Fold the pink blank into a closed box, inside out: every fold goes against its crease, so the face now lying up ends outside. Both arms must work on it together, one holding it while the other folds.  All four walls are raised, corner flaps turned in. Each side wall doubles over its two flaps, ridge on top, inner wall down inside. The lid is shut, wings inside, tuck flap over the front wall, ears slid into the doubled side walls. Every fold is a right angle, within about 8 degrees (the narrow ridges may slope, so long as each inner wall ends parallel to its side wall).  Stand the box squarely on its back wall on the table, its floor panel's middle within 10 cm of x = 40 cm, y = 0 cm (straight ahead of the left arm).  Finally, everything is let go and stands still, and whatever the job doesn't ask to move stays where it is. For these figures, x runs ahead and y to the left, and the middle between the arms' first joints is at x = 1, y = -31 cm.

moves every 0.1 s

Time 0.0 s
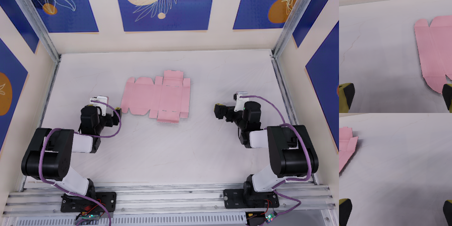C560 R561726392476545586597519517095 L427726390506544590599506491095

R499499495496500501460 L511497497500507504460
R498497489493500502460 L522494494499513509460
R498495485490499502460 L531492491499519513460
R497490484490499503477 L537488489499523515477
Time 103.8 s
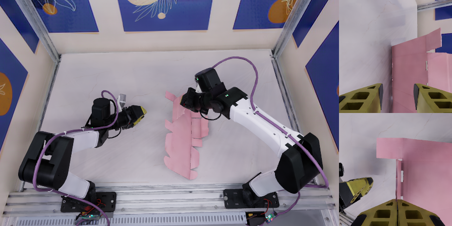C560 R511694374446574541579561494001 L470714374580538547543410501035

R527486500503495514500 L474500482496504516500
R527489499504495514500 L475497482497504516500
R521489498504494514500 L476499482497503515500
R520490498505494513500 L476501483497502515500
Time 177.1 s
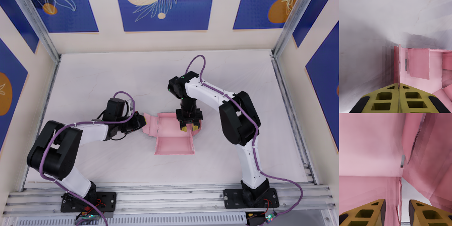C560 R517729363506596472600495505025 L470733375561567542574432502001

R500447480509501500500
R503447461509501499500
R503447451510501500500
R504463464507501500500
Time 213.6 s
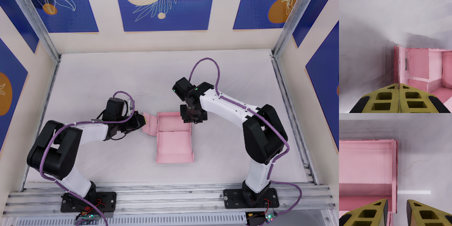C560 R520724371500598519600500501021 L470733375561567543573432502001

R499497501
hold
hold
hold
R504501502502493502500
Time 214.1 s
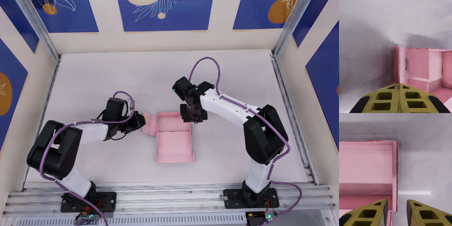C560 R520723371500598519600500501021 L470733375561567543573432502001

R507501503504485505500
R510501503506479507500
R510502506507475510500
R506503510508473512500
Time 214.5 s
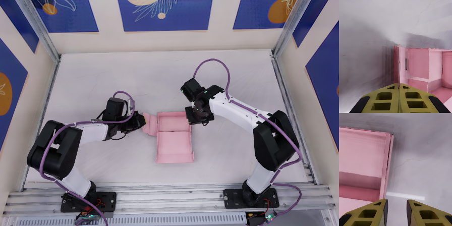C560 R525722369494597522598503517021 L470733375561567543573432502001

R503503511508471513500
R500503511509470513500
R499501511509469514500
R498500511510469514500
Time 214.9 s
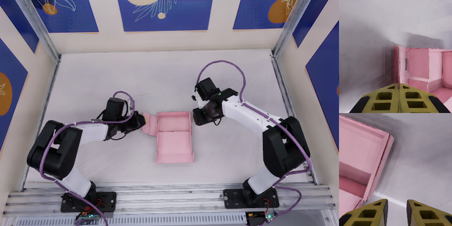C560 R530723371481595523591509540021 L470733375561567543573432502001

R498500510510468514500
R498500509511468515500
R498499508511468515500
R498500507511468515500
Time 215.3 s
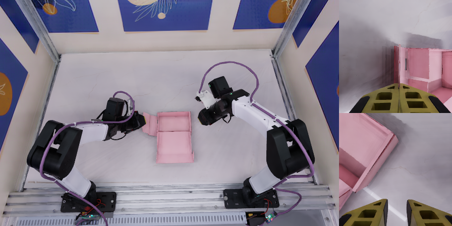C560 R533723372467592522578514561021 L470733375561567543573432502001

R498500507512467515500
R497503506512467516500
R497507504511467516500
R494512502510467516500
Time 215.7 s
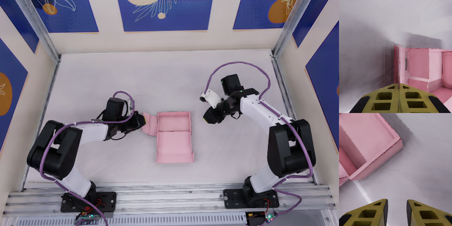C560 R536722374453586519558514580021 L470733375561567543573432502001

R492517501509468515500
R490518500509468515500
R489516500510468516500
R488514501510469517500
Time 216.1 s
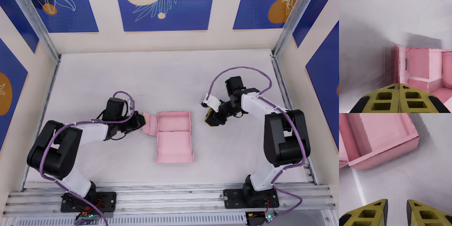C560 R536728374442581509533513594021 L470733375561567543573432502001

R488511502510470517500
R488508502510470517500
R490509498508470517500
R491511494506471517500
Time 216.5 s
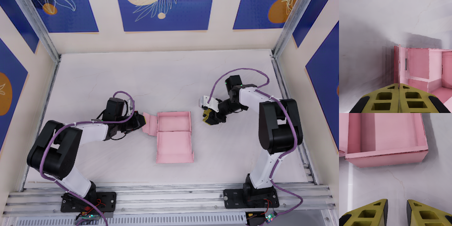C560 R534731377434575500505504600021 L470733375561567543573432502001

R492512491505471517500
R487512489502479515479
R482511489499487513479
R483507489497494511492
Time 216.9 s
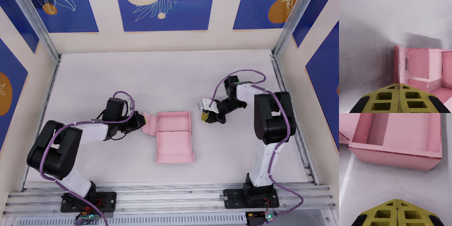C560 R532735377431572491486499599000 L470733375561567543573432502001

R481508491496497510500
R480510492496498509500
R479512493496498509500
R483513493495500508500
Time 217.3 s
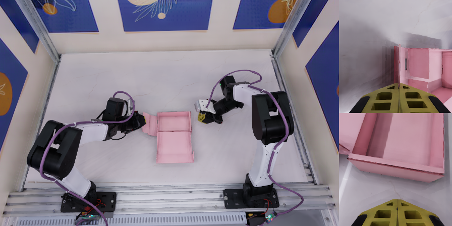C560 R529735376430571490483497598000 L470733375561567543573432502001

R485513492494500508500
R486512492494501508500
R486511492494500508500
R485511491494500508500
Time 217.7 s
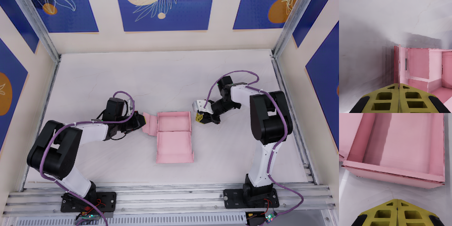C560 R527735377430571490483497599000 L470733375561567543573432502001

R484511491494500507500
R486511491494500507500
R488510491494500507500
R492510492494500507500
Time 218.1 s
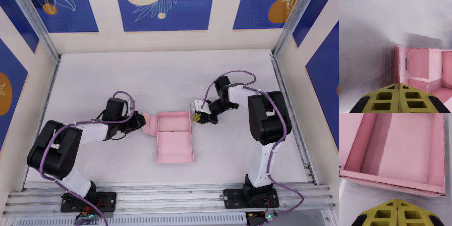C560 R524735376430571490483497599000 L470733375561567543573432502001

R493511492494500507500
R494511492494500507500
R494511492494500507500
R494509492495500507500
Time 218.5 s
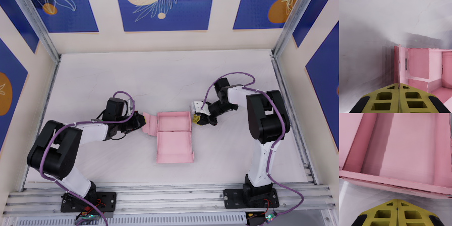C560 R524738375429569488483500599000 L470733375561567543573432502001

R495503495497500506500
R496498499499500504500
R498496501
R500498501
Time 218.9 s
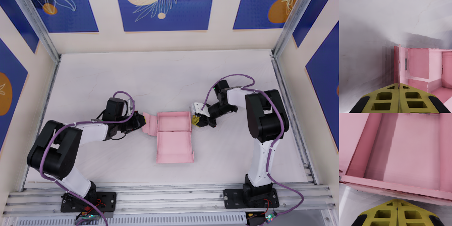C560 R522738374426565487483501599000 L470733375561567543573432502001

hold
hold
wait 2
L503496500498501506499
L505492499497502514499
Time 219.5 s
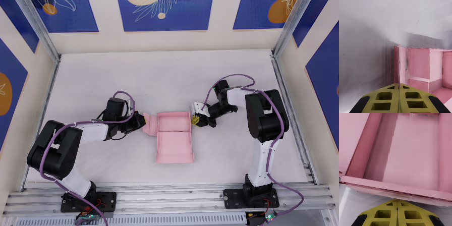C560 R522738374425565487483501599000 L470733375559569542575434503001

L508488500495503521499
L509485500495504524499
L507488496493504526499
L502495493491502528499
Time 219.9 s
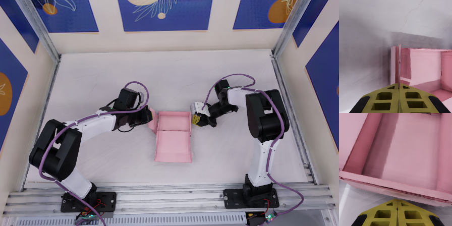C560 R523738375425565487484500599000 L477726377549579538585448499001

L497502492489501531499
L494505491488500533499
R500501498 L489506490490499526499
R500501498 L488505490491499524499
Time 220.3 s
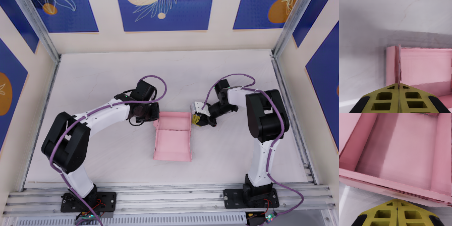C560 R523738375425565488484500599000 L481725377531590531594467500001

R500501498 L487505490492498523499
L491503493492499523499
L493503492492499523499
L490503492492498523499
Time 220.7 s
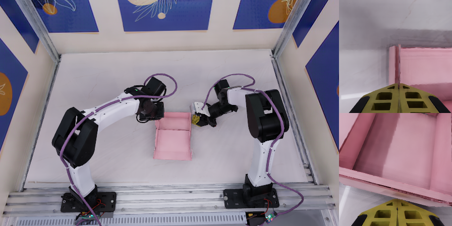C560 R522738375425565487484501599000 L483725377518594528598481500001

L491503491492497522499
L491504490492497519499
L490504490493497514499
L489504490494497510499
